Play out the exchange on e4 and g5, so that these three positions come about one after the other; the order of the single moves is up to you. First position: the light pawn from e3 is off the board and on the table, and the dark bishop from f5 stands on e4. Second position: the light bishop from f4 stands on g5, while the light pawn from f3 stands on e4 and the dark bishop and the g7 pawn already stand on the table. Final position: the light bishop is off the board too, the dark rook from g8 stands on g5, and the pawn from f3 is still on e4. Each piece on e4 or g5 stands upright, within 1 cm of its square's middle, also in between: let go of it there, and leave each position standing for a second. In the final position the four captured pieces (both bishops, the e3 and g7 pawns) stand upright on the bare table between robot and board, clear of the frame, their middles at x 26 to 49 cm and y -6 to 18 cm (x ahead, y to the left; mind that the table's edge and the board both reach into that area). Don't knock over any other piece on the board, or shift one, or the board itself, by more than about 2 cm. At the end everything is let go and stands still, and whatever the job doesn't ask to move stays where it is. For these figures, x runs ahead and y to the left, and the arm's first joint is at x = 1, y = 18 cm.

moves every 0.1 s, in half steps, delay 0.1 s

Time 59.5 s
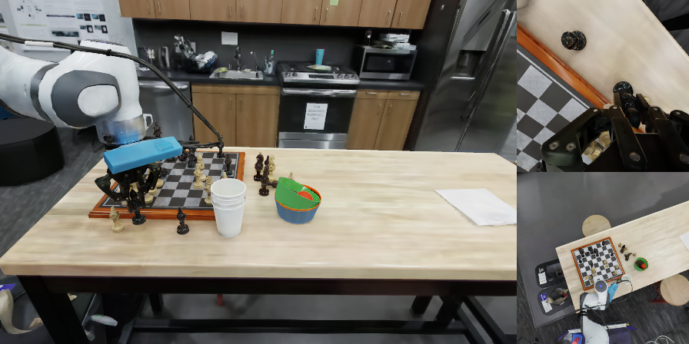C530 R433605382499600498426498433026e393479289

R499524492504506499490
R500526494504506499490
R498530494504506499490
R498528494504506499490
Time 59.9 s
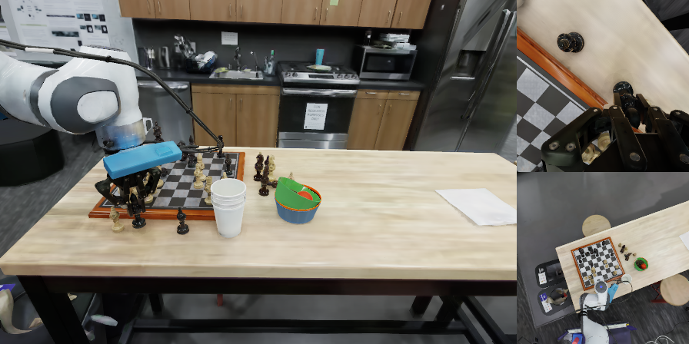C530 R433607381499600498426498433026e394479289

R498522494504506499490
R498516494504506499490
R498512494504506499490
R498510494504506499490
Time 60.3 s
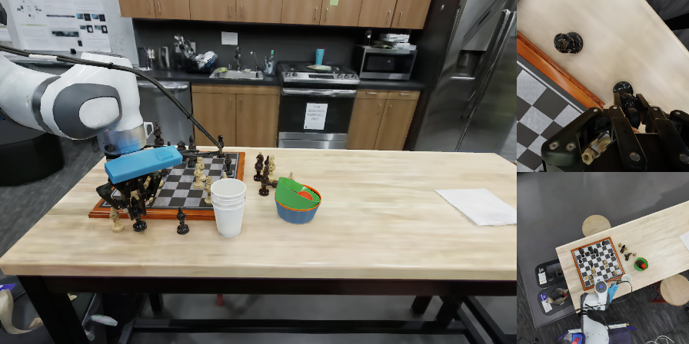C530 R433609381499600498425498434026e394479291

R498508494
R499504496
hold
hold
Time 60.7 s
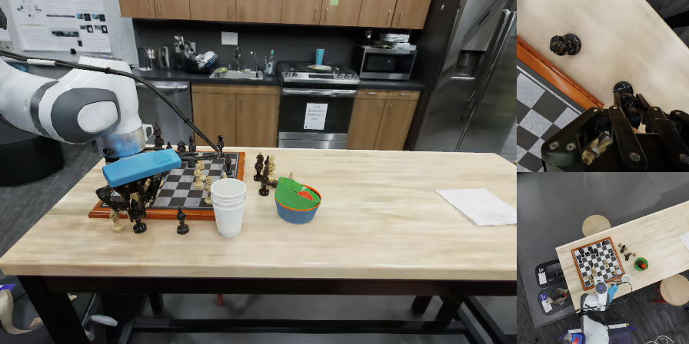C530 R433610381499600499424499435026e394479291

hold
hold
hold
hold
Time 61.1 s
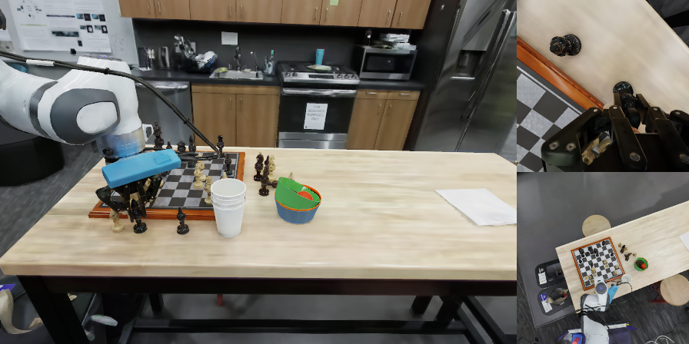C530 R433610381500600500424500436026e394479290

hold
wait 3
R497500499500498500515
R497498499500498500515
R497498499500498500515
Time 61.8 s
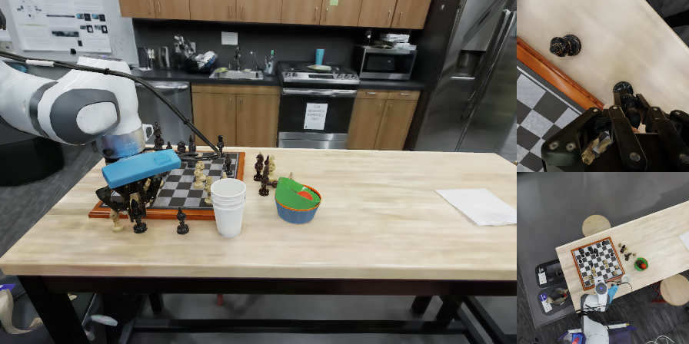C530 R433610381500600500423500436029e394479290

R500496500500500500508
R503494503
R503492503
R503450503
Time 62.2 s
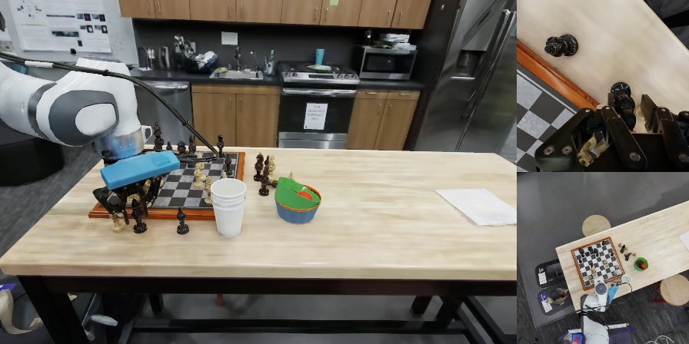C530 R433611380499600500424499435040e394479290

R503406503
R504390505
R505388509
R516408526500504500500
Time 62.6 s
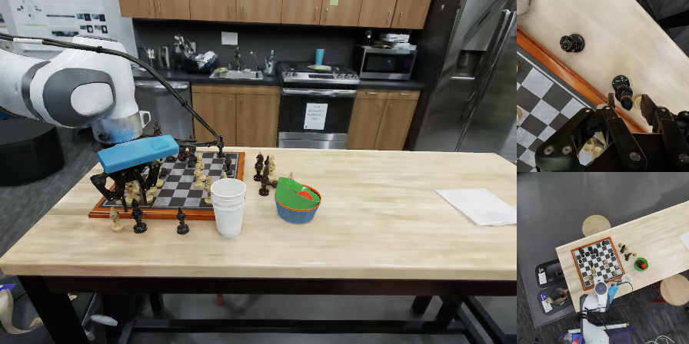C530 R433603381500600500424500435040e392480285

R526428544497508499500
R536454565496510499500
R545472582494510502500
R550486592492510503500
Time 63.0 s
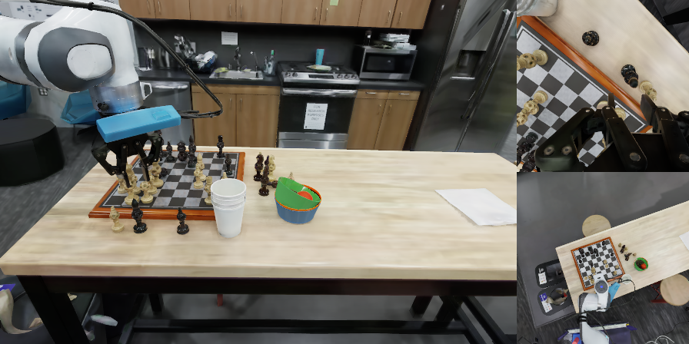C530 R436588386501600504423503437040e391480282

R539500573491508503500
R539508577491508503500
R539510584491508505500
R543508595493510505500
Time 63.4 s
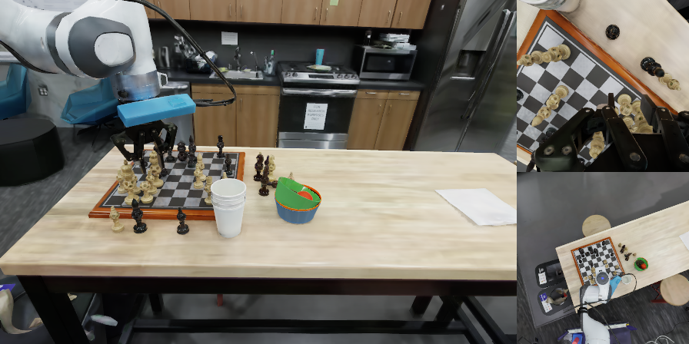C530 R442586396502600503421503439040e395480291

R534508577493508505500
R534510581494508506500
R533512586494510506500
R539512596494512506500
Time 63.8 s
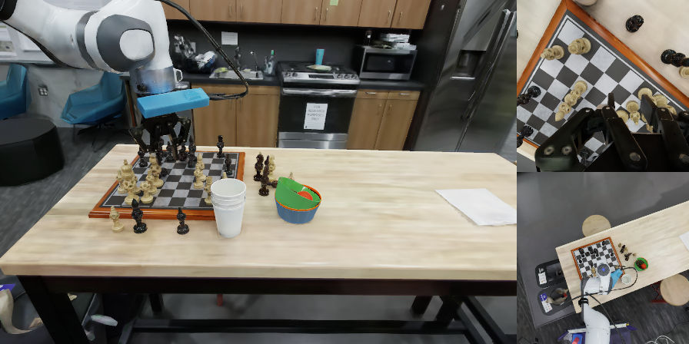C530 R448585406503600502419503441040e398481302

R527514580495510508500
R528518583495510508500
R528518583496510508500
R529516585496510508500
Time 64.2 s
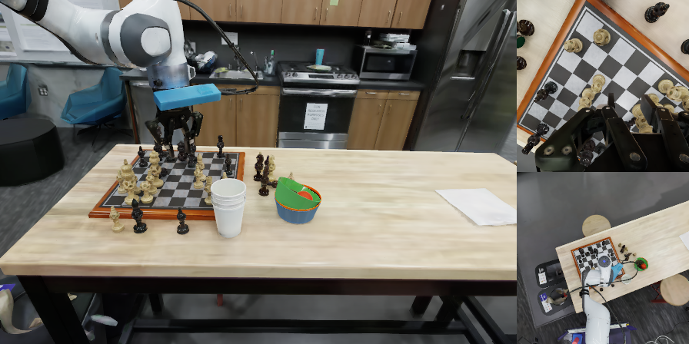C530 R454585415503600501417503444040e402483311

R527516580496508508500
R516518562496508508500
R513520553497506510500
R509520548497506510500
